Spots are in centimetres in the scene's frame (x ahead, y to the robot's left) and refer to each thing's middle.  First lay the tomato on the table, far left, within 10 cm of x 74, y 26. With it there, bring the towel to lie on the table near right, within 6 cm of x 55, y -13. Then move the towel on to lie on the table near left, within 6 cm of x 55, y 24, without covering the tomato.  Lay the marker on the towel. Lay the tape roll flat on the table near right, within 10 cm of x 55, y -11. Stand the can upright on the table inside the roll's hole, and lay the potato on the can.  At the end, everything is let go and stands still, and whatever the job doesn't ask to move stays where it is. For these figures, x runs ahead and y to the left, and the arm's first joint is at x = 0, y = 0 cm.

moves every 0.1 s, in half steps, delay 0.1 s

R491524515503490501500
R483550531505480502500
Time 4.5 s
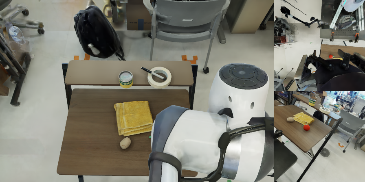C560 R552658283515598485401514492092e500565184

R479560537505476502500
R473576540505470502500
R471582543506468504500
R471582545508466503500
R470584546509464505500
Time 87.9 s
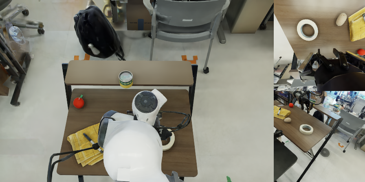C560 R503728350500596527400500501064e494592246

R462430614497498497506
R463434618496498495512
R462440621496498495506
R464446624496498495511
R465448626498498494506
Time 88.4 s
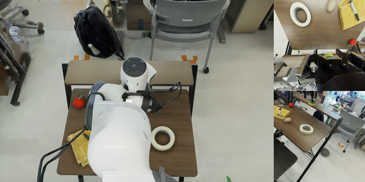C560 R493711368497597526400498497080e490594248

R467452627498498494511
R469452626498498494506
R481472602499500494506
R494492577499502494500
R506512550499504492500
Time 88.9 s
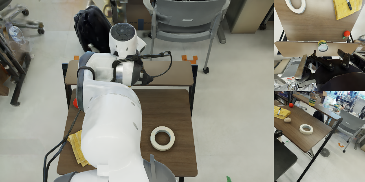C560 R484698385496597524400497494091e488602254

R514520533499504492500
R518522523499504494500
R520518517499504494500
R521516513499506494500
R522514510499506494500
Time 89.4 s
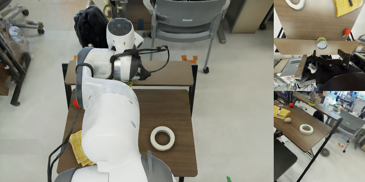C560 R483698389496597524400498493092e488607257

R517514508498504496500
R511512506
R506506504
hold
R496498500
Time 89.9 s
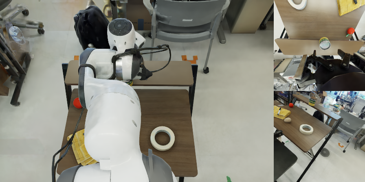C560 R486700391500597524400501495092e488609258

R493496499
R494498496
R497500497
hold
hold
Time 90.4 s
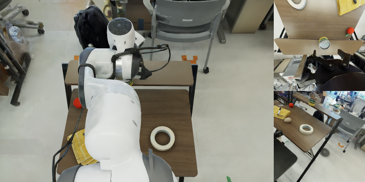C560 R485700391499597524400500495092e488610258

hold
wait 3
R497530499
R496558502
R495568504
R497576512
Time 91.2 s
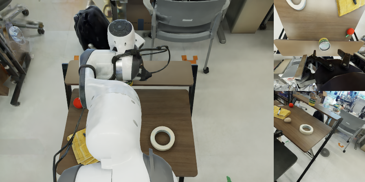C560 R485703390499597522400500495092e488611259

R497572523
R498564531506500499500
R499556539508500499500
R500542541509500501500
R499532539509500501500
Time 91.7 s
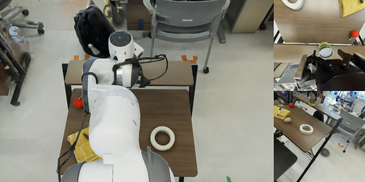C560 R484716390499598520400500495092e488617262

R500520535509500501500
R500510530509500501500
R498504525509500501460
R497500523508500499460
R498500520506500499460
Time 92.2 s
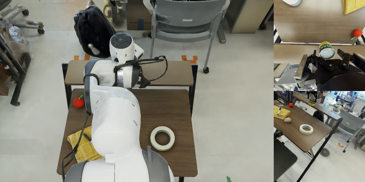C560 R484719392499598521400500495085e488622263

R498502520506500499460
R498504516506500499460
R500506511504500500460
R500506504502500499460
R500506500500500500460
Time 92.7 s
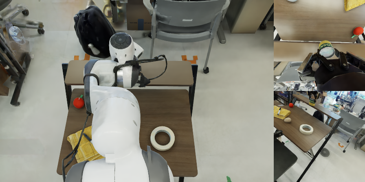C560 R484718394499597524400500495064e488623264

R500506500
R501506497
R501506497
R501506497
R501488491
R502472484
R502454473
R503434462
R502432460
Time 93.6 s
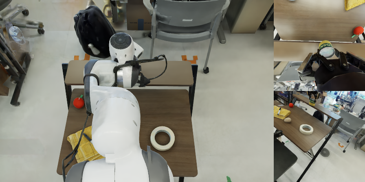C560 R484718395499597525400500495064e488622263

R502434458
R499448463
R498462466
R498472470
R498474475
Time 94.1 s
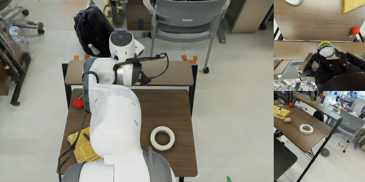C560 R485712392499597524400500495064e488616261

R498474479
R498472481
R498474481
R501480482
R503492486
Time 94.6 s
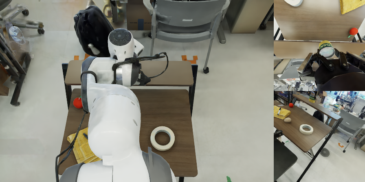C560 R484709391498597525400500495064e488614260

R504502489
R505508496
R503508501
R502504506
R501502508
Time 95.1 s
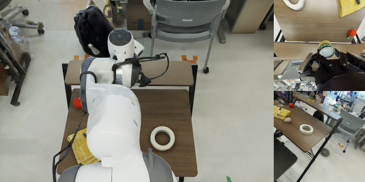C560 R484709388499597523400500495064e488611259

R499500509
R499500509
R499502509
R501502506
R501502506
R501502506
R501502506
R501502506
R500504504
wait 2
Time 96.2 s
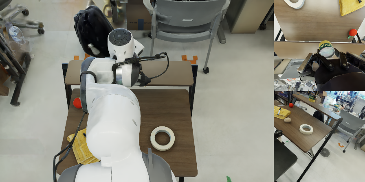C560 R484709389499597524400500495064e488611259

hold
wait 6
R517506473496502502490
R535516450494504501490
R542518441494504501490
R548518425492504501490
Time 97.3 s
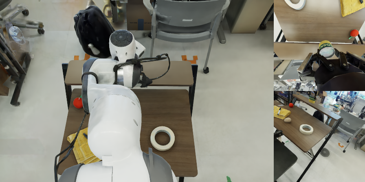C560 R487711388500597523400501495064e489611259

R551514415493504503490
R549512407493504503490
R551512400493504503490
R550512398493504503490
R547512397493504503490
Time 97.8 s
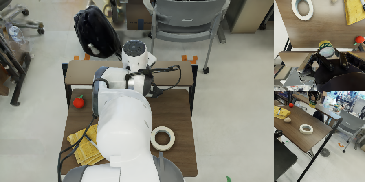C560 R498717377501599517400502498064e492605256

R545512398495504504490
R545512398495504504490
R544510400495506504490
R544510400493506505490
R545510402493506505490
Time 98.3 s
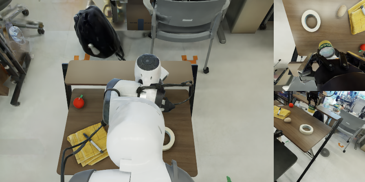C560 R509722362502599512400502500064e496599252

R544510405495506504490
R545510407495506504490
R545510407495504504490
R543510408495504504490
R541510413497504503490
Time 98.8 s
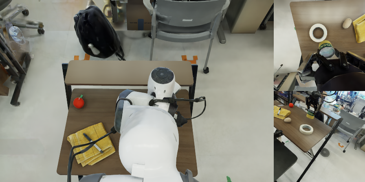C560 R520727347502600505400502503064e499595249

R534510422497506503490
R524506435500504504490
R511512454
R500514470
R494516481
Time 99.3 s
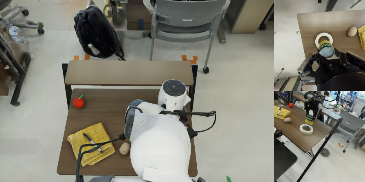C560 R527732336502600502400502504064e502593247

R491516489
R491518493
R491520495
R492516497
R491516499
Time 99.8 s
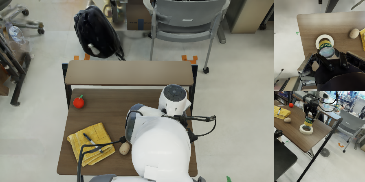C560 R528735334502600502400502504064e502593247

R491516499
R490514502
R490510502
R490506502
R491502504
